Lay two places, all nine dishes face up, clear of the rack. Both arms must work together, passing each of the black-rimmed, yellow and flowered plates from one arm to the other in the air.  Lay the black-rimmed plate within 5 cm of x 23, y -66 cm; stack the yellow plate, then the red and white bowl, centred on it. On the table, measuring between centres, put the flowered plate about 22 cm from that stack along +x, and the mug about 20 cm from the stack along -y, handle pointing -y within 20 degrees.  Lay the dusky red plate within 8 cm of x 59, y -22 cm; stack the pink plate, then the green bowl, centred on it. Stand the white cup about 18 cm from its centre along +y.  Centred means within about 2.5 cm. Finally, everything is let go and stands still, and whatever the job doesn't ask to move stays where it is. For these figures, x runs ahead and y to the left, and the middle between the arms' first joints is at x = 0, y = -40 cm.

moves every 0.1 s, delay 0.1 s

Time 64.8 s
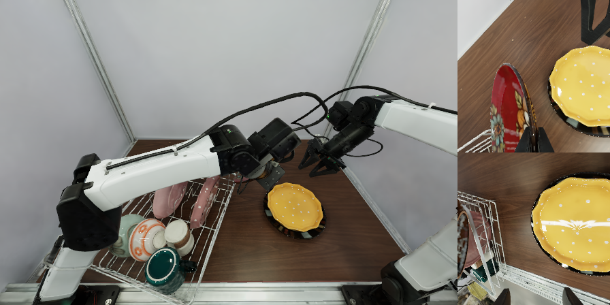C538 R559595348445584499582553478043 L532591342537569562564529429006

R499494495495500494500 L519510500516500502495
R498493495495500494500 L518510499517500502495
R499493496496500494500 L517506500516499501495
R500494496496500494500 L516502502515499500495
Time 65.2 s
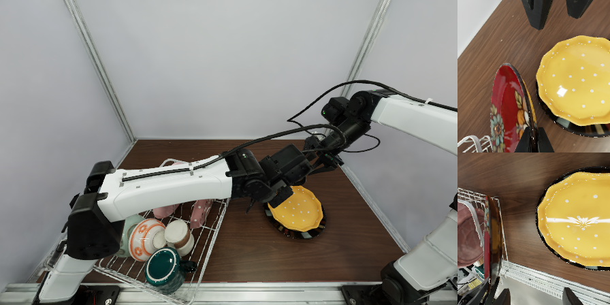C538 R557593348446584497583552478043 L536598337537568563558536427006

R501495496496501494500 L512500505514498500495
R502496496496501494500 L508499508514497500495
R502498496497500494500 L506498510513496500495
R503498496497500494500 L505497511512496499495
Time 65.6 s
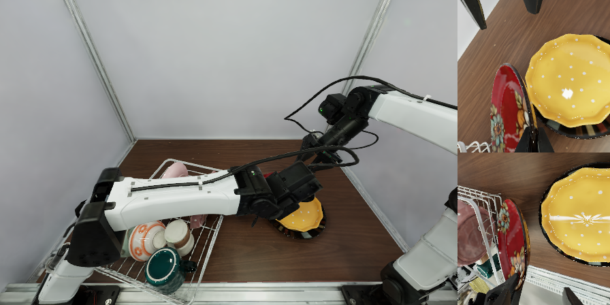C538 R555591347447585495583551477043 L540603332538566565554541427006

R503498497497500495500 L505496511512496499495
R504498497497500495500 L504495511511496499495
R504498498498500495500 L505494510511496499495
R503498497498500495500 L505494510511496499495
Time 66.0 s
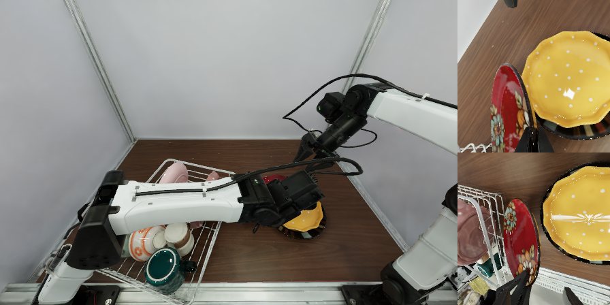C538 R554590347448585495583550477043 L541605331538565566553543427006

R504499497498500495500 L504494511511495499495
R505500498498501495500 L502493513510495499495
R506501498498501495500 L501492515509494499495
R506501499498501495500 L500490516509494498495
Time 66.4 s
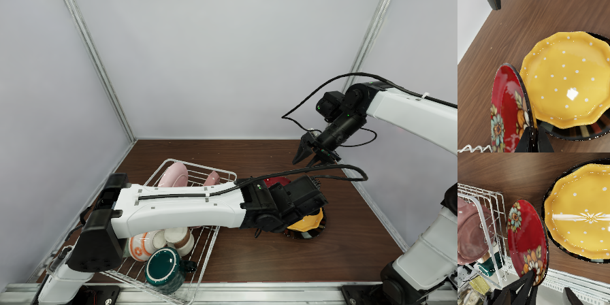C538 R554590347448585494584550477043 L542606330539564566551545427006

R506501499499500495500 L500489516509494498495
R505500499499500496500 L500488516509494498495
R504501498499500497500 L500488515508495498495
R502500498 L499489513507496498495
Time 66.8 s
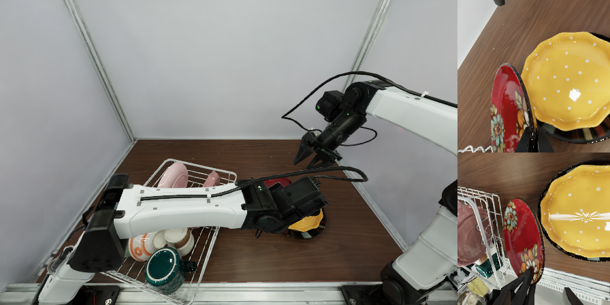C538 R555590347451587494585547476043 L542606331537562569553547429006

L499488510505496498495
L499489507504497498495
L499492504
L499496502
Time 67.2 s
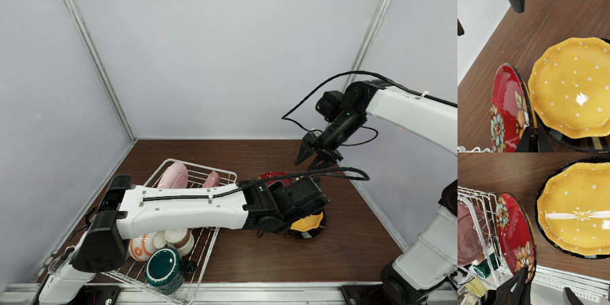C538 R556590346452587493586545476043 L542604333536558573555550433006

hold
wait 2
R495501498
R490503495
R485513494
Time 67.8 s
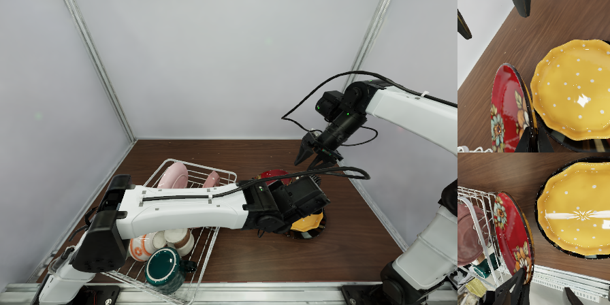C538 R555590346452587493586545476043 L542603333536557574556550434006

R485521495
R488523497
R490518500503502501500
R491512502505502502500
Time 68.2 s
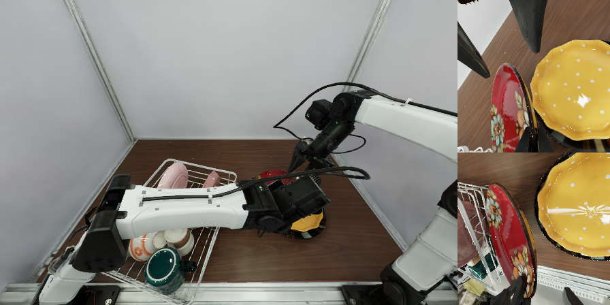C538 R550597344453587489587544475043 L542603333536557574556550434006

R493510502505501502500
R495507501505501501500
R497501501505501501500
R497501500504501501500
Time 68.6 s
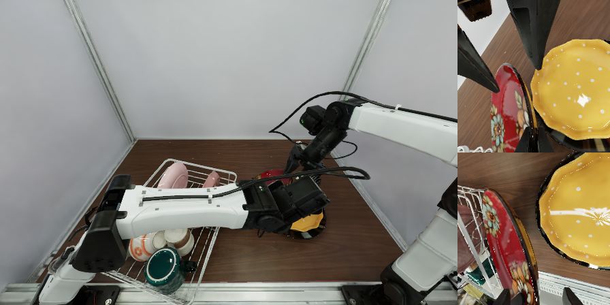C538 R548601344453587490586544475043 L542603333536557574555550434006

R498502499504501501500
R498504498503501501500
R498506497503501501500
R498502498504501501500
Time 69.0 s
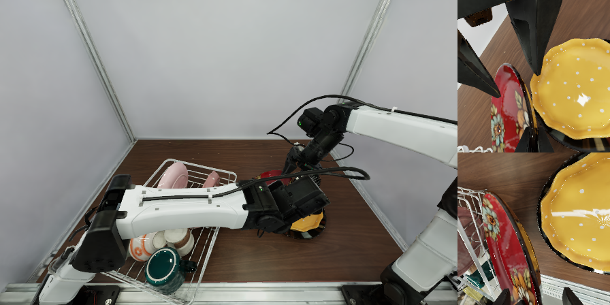C538 R547603344452587490586544475043 L542604333536558573555550433006

R499500499504501501470
R501496499504501501470
R502495499504501501479
R502495498503501501500
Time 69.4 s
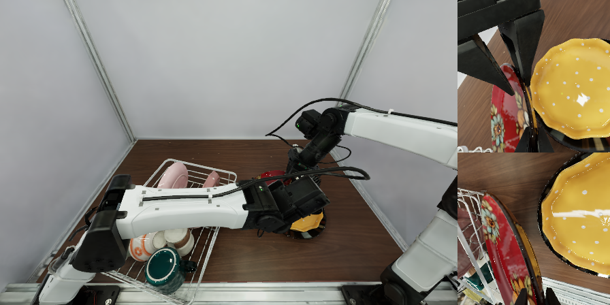C538 R546604344452587491586544475014 L542604333536558573555550433006

R502495498503501501500
R502495498503500501500
R501497499
R501500500501500500486
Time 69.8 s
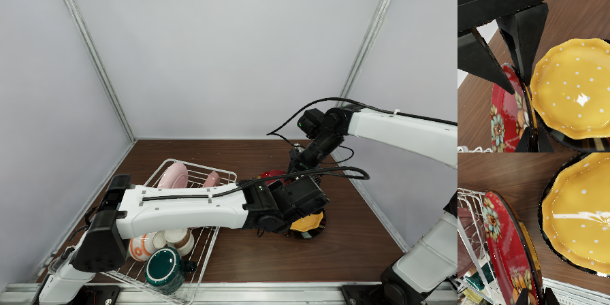C538 R546603344452587493586545476014 L542604333536558573555550433006

R500501501500500500486
R498500501500500501494
R498499500500500502496 L502499498
R498500500 L502499498
R498499500500500502495 L501499499
